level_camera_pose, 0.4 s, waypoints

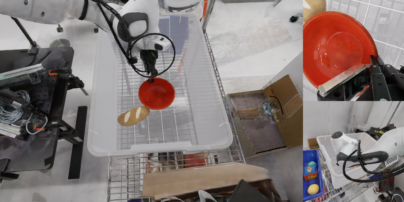R -6 650 439, 5 95 -32, -31 32 90, 3. Camera 708, 0 89 45, 100 0 0
R499663360505595468469532590003

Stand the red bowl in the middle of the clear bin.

R498662360504595468469531590000
